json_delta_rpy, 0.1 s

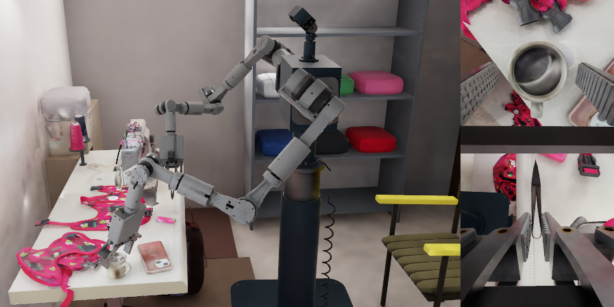R 497 -72 72, -3 49 -87, 100 6 0, 12. L 625 428 58, 31 -21 -93, -54 -84 1, 81. Base. Camera 331 1684 846, -3 -94 -34, -100 3 0

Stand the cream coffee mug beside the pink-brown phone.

{"right": {"grip": 0.08}, "left": {"position": {"x": 0.4, "y": -0.1, "z": -1.2}}}
